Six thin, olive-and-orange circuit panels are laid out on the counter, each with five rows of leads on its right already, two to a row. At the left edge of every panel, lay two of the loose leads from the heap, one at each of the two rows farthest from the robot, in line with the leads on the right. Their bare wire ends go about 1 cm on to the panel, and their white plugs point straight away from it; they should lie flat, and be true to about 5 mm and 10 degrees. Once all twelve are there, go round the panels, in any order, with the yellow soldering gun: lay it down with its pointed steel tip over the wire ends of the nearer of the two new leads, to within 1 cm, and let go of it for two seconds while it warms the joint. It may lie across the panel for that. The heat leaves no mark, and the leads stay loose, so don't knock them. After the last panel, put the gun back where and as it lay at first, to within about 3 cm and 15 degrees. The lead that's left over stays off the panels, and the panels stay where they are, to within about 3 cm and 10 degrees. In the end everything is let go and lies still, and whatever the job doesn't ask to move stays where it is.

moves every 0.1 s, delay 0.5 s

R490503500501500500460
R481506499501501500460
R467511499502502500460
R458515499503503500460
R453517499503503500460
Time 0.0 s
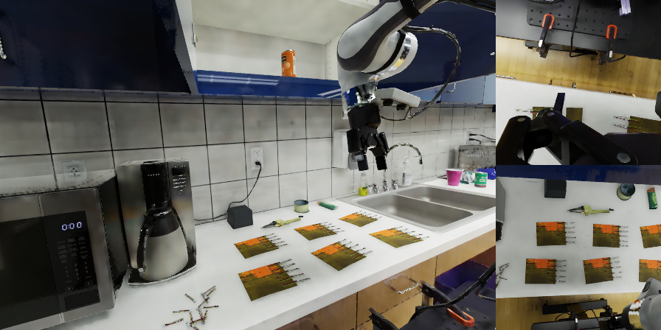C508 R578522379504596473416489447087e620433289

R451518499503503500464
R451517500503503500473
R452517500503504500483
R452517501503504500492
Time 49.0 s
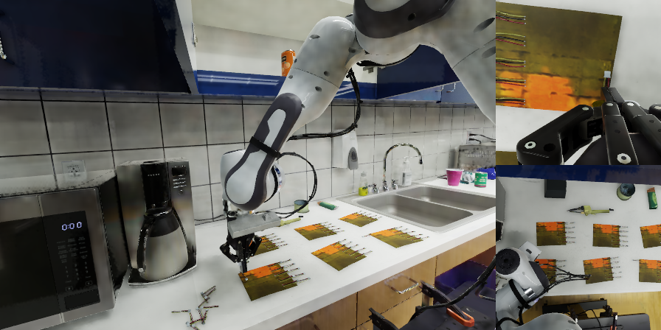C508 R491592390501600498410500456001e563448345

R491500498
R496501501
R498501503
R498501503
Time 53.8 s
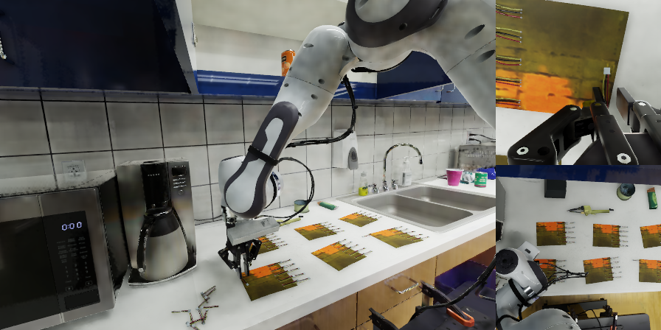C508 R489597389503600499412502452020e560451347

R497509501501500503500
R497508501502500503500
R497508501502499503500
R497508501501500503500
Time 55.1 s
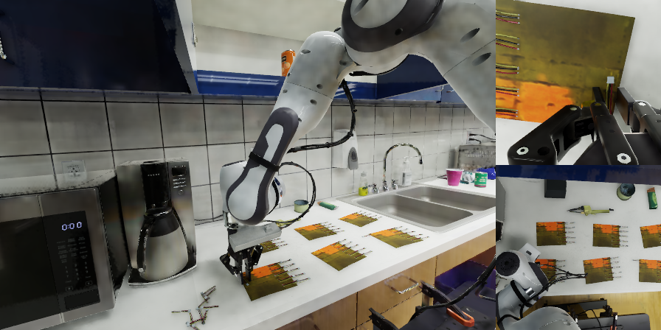C508 R490600389503600500412502452020e559452347

R498505500
R498505500
R498505500
R498505500
R498505500
R498504500
R498503500
R498503500500500502480
R499503500500500502480
R499503500500500501482
R500504498500500501492
R500504498
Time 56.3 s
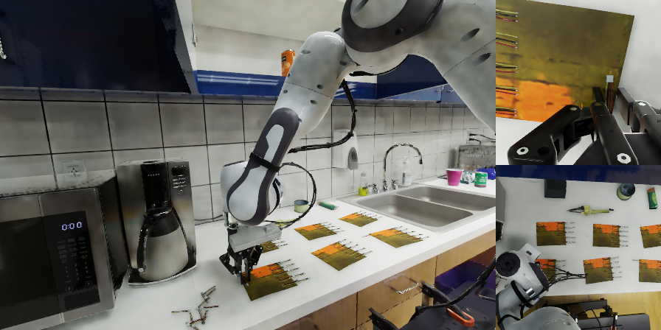C508 R490600389502600500412502452020e559452347

R500503498
R500503498
R500503498
R500503498
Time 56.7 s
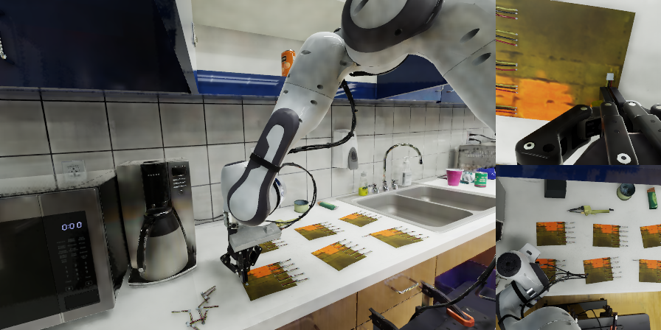C508 R489600390501600501412501452005e559452347

R500503498
R500503498
R500499498
R500495497
R500489497
R500483497
R500475497
R500467497
R502470496
R505476494
R507483492
R508487492497500498496
R507489492497500498496
R506489494
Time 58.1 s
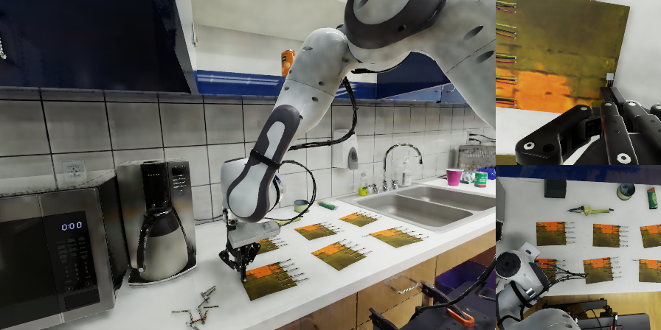C508 R488597391499600502412500452005e560451346

R504491496
R503495498
R502499500
hold
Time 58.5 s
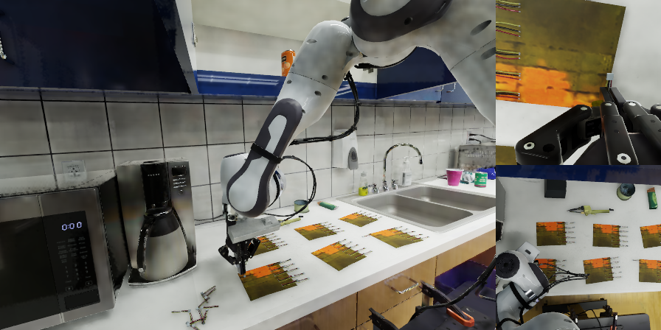C508 R488594390499600502412500452005e561449345

R499503501
R498502501
R497502500
R497502501
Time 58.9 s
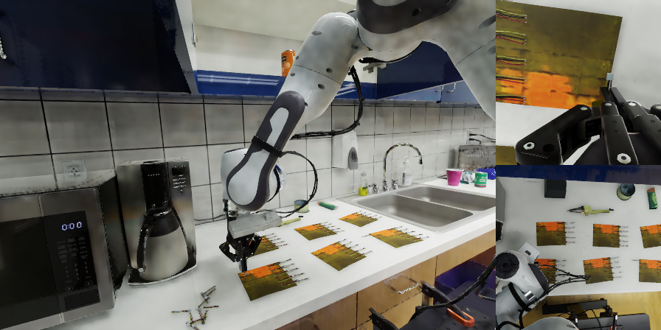C508 R489591389500600501412500453005e563447344

R498502501
R498502501
R498502501
R498502501
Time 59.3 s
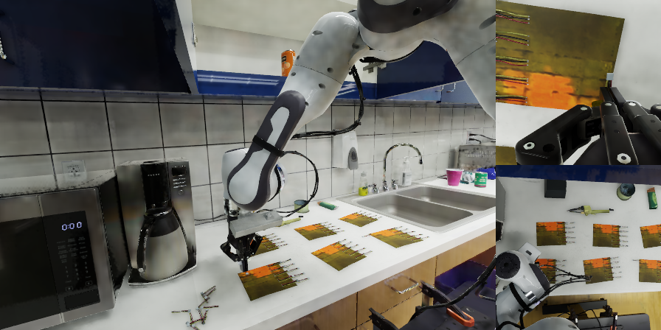C508 R490591389500600500412500452005e564447344

R507502505500503500496
R516502509500507500496
R529501514501511500496
R539501517501515500496
R545499518502518501496
R547495517502519501496
R547493516502519501496
R547492515503519502496
R546492514503519502496
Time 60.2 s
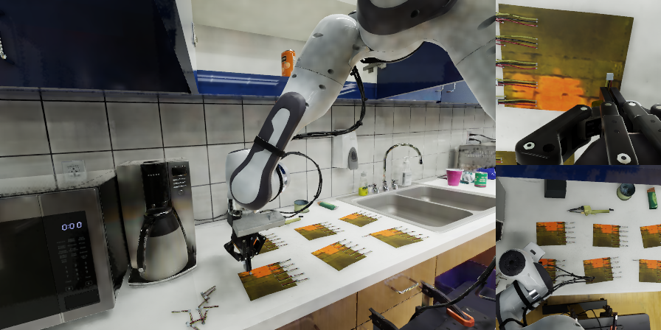C508 R494592391501600499410500457005e564447345

R547492514503519502496
R547492514503519501496
R546492514503519501496
R546492514503519501496
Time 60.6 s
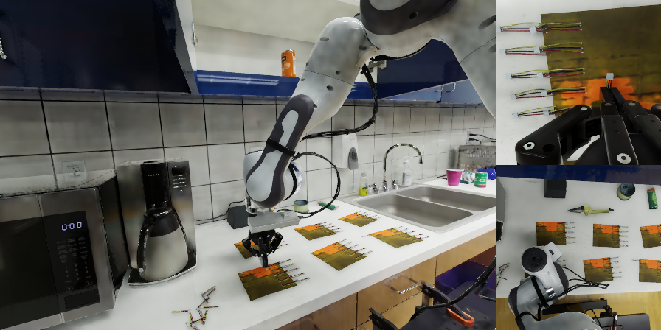C508 R507594397502600498404501473005e568445346

R545493514503519501496
R545493515503520501496
R545493515503520502496
R545493515503520502496
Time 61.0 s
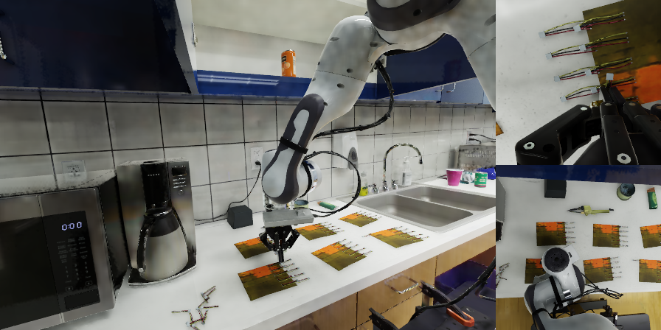C508 R521594403501600498400501491005e573443347

R545493515503519501496
R545493515503519501496
R544493516503519501496
R544494516503519501496
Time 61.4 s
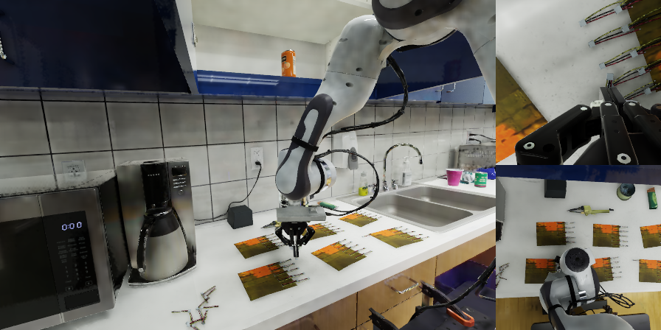C508 R534593408502600498400502509005e577441347

R544494516503519501496
R544494516503519501496
R544494516503520501496
R544494516503520500496
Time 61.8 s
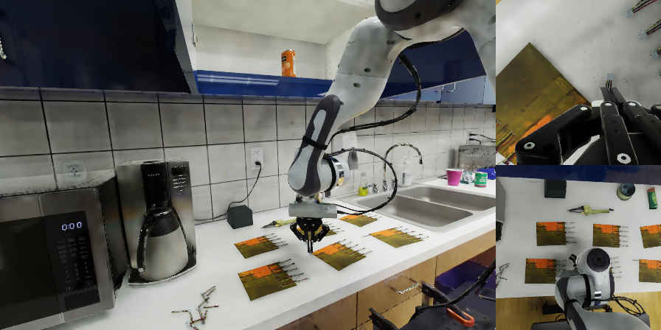C508 R548593413501600498404502526005e581440348

R544494516503519500496
R544494516502519500496
R543495516502519500496
R544495517502519500496
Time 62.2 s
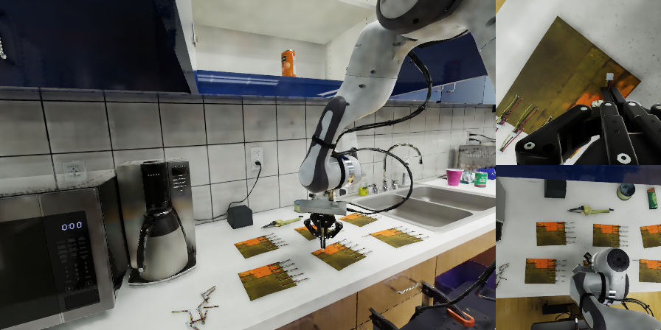C508 R561593419501600498410501543005e585440350

R543496519502520500496
R543496520502520500496
R543497521501519500496
R544499521501519499496
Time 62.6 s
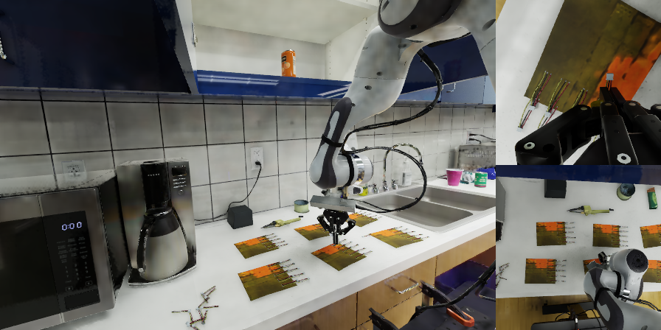C508 R574593424500600499419501559005e588440351

R544501521500519499496
R544502521499519499496
R543502521499519500496
R541504521499519500496
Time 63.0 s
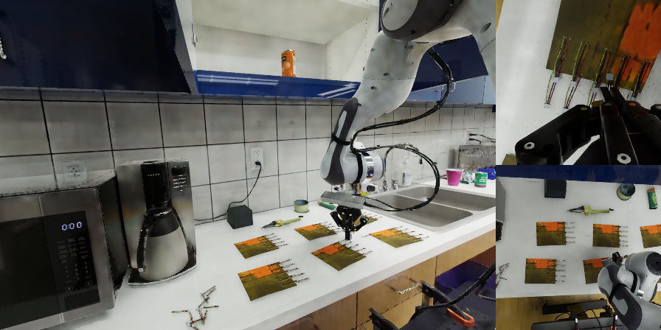C508 R588592428500600500431500572005e592440353

R537506519499517499496
R531507516499514499496
R519506512499510499496
R514508509499509499496
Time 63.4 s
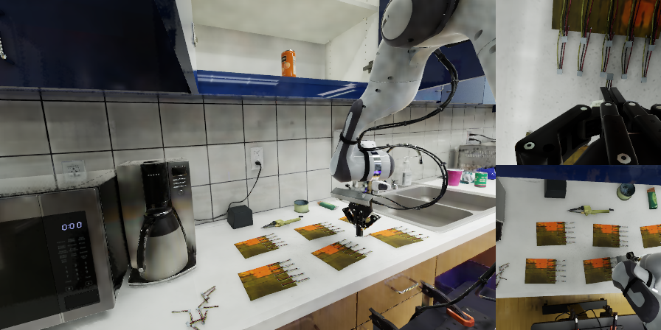C508 R601592434500600501445499583005e594441356

R511509508499508499496
R511510508499508499496
R511510508499507499496
R510508507500507499496
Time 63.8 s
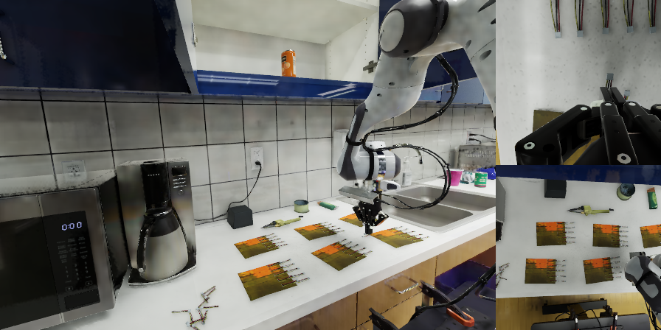C508 R611593438500600501457499590005e596444360

R508508506500505500496
R506508506500504500496
R504509506500503499496
R503508506
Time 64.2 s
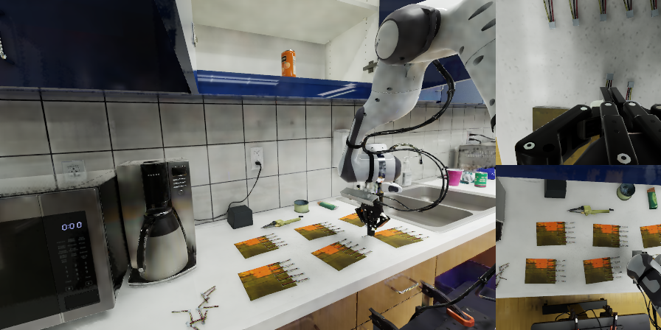C508 R614595440500600501463499593005e596446362

R502506506
R502503506
R502501507
R502500507
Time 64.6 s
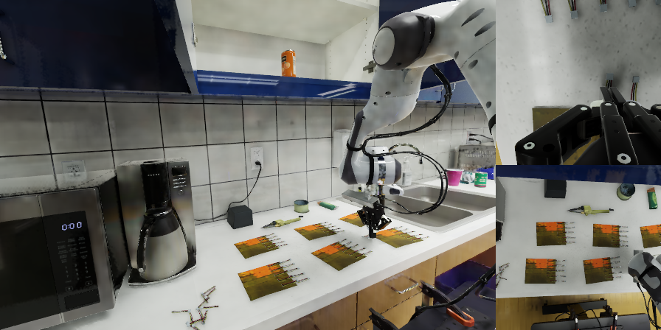C508 R616598440500600500466500594005e596448365

R502500506
R502501503
R501501502
hold
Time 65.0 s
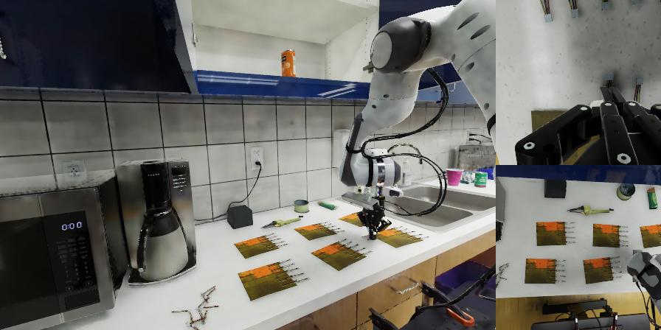C508 R616600440500600499466501594005e596449366

hold
hold
hold
hold
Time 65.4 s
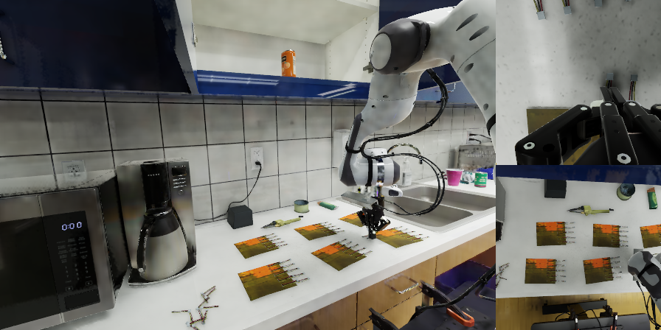C508 R616600441500600500468501595005e596449366

hold
R501500499500500500516
R501500499500500500516
R501500499500500500515
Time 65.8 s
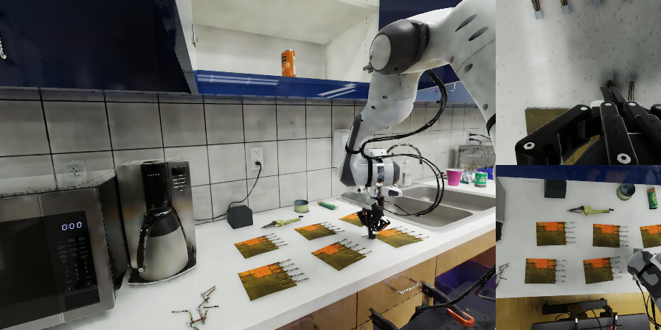C508 R616600442501600500468500595005e596449367

R500500499500500500506
hold
hold
hold
hold
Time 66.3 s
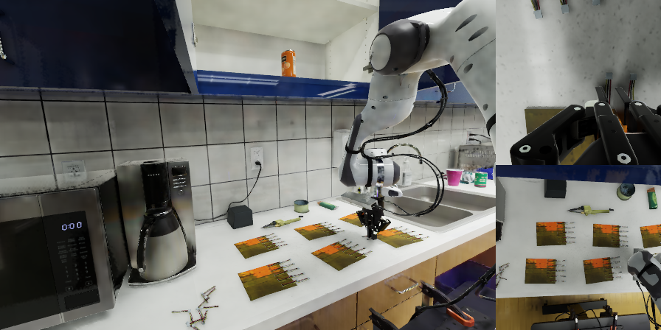C508 R616600442501600500468500595018e596449367

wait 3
R498490498500497500500
R496480497500495500500
R483476491500489500500
R470473485500483501500
R465476480499483501500
R460481476499481501500
R458486473499479501500
R461490474499480501500
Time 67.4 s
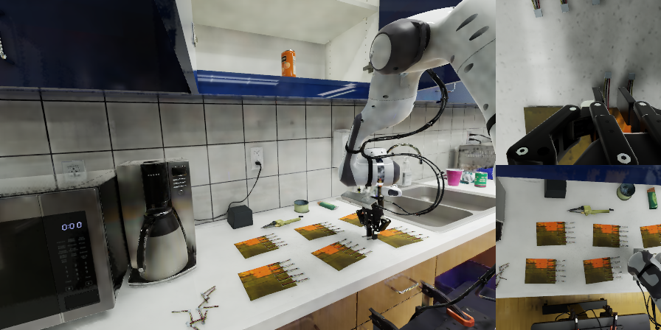C508 R616599442501600501466500594021e596449366

R461491475500480500500
R460492476500479500500
R463493478500480500500
R462493477500479500500
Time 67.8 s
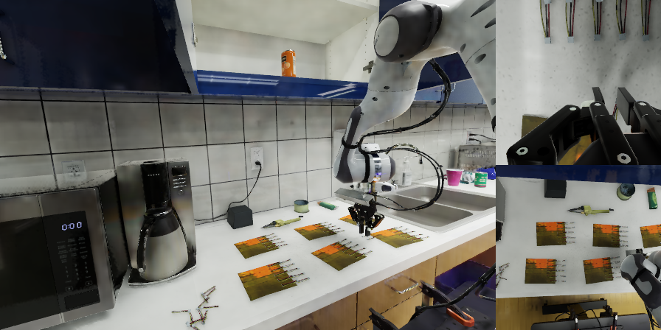C508 R606594439501600501452500588021e594445361

R461493477500478500500
R465493478500480500500
R463493478500480501500
R462493478500479501500
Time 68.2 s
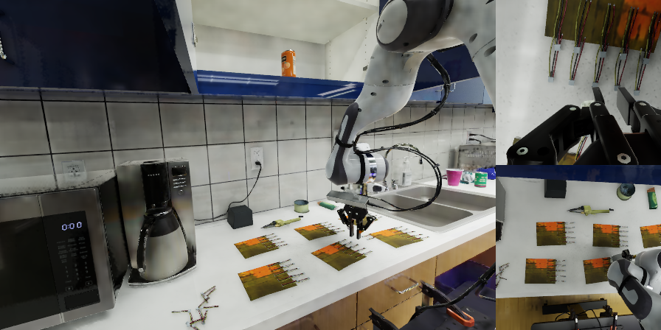C508 R594594433501600500436500577021e592442357

R466493479500480500500
R464493479501479500500
R462493478501479500500
R465494479500480500500
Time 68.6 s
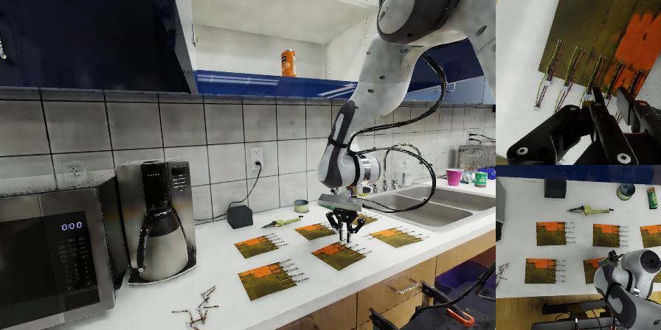C508 R582594427501600500423500563021e590441354

R464494479500480500500
R464494479500479500500
R467494480500480500500
R465494480500479500500
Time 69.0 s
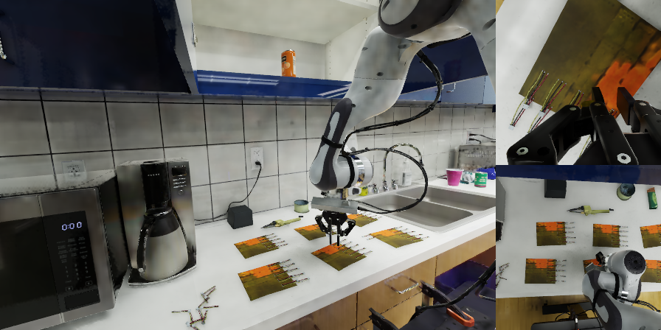C508 R570593422500600500412500547021e587440351

R464494479501478499500
R467494481501480499500
R465495481501480500500
R463495481500479500500
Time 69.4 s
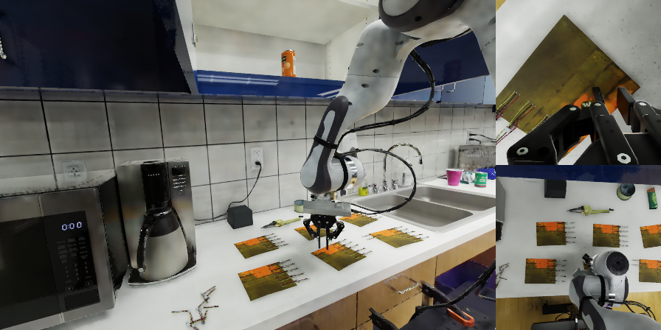C508 R557593417500600500405500530021e585440349

R467495484500480500500
R464495484500480499500
R462496485500479499500
R465497486500480499500
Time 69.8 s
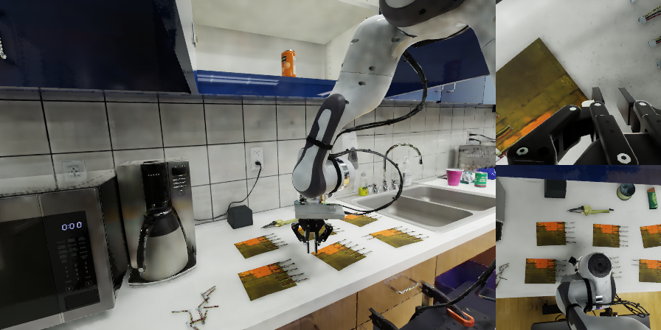C508 R546593411500600500401500511021e582440347

R463498485499479498500
R462500485499478498500
R465501486499480497500
R464502485498480497500
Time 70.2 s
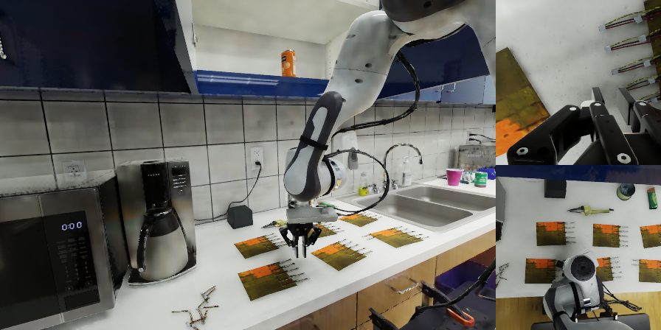C508 R534593405499600501400499492021e579440345

R463503485498479496500
R466503486498480496500
R464503486498479496500
R462503485499479496500
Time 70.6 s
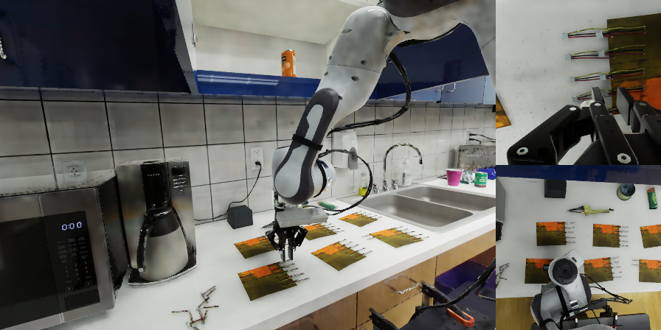C508 R522591399497600502404498473021e576440344

R465502487499480496500
R463502486499480496500
R462503486499479496500
R465503488499480496500
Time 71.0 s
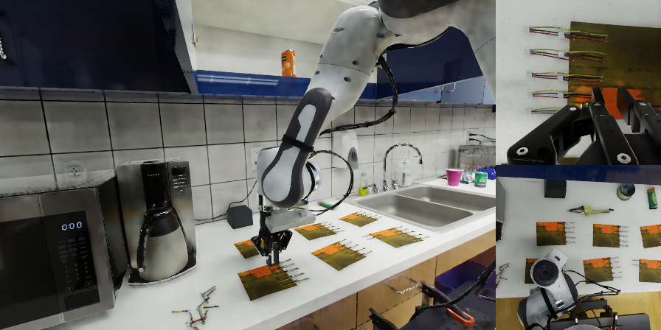C508 R510591394497600502410498456021e572442343

R463503487499479496500
R462503486499478496500
R465503487499480496500
R463504487499480496500
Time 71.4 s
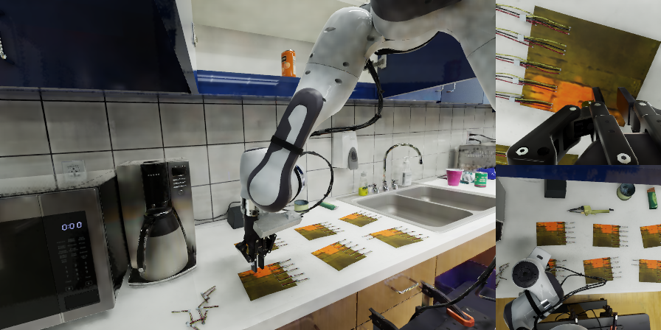C508 R499591388497600502420499440021e568444343

R461504486499479496500
R464504488500480496500
R462504487500479496500
R460504486500478495500
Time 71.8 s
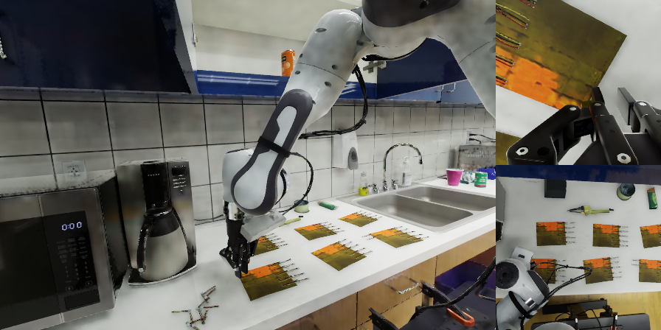C508 R487591383496600501434499425021e564447344

R463504488500480495500
R461504487500479496500
R460505487500478496500
R463505488500480496500
